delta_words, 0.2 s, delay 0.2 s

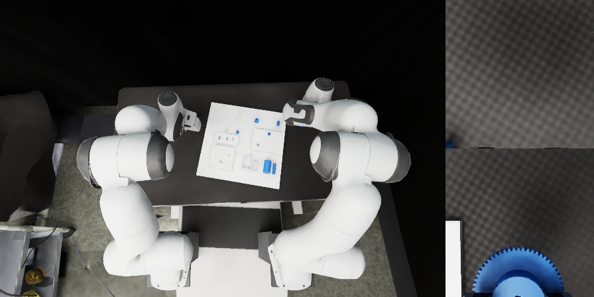R 368 1099 522, 0 100 -2, 98 0 -18, 32. L -203 1118 486, 1 100 2, 98 0 -20, 30. Camera 1173, 0 95 32, 100 0 0

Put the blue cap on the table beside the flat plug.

R right 23 down 7 near 10 tipaway 1 ccw 1 tipleft 1 close 32 L right 65 up 16 near 13 tipnear 1 ccw 1 tipleft 1
